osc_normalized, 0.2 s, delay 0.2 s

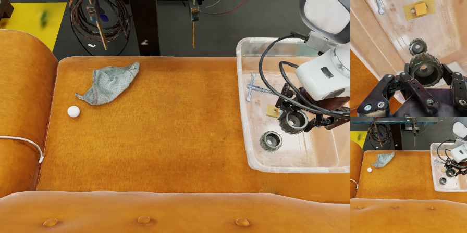R 504 383 166, 4 -4 -100, 48 87 -2, 61. Camera 730 95 657, -44 0 -90, 1 100 0

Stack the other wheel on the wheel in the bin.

[0.000, 0.000, 0.000, -0.001, 0.001, 0.006, -0.06]
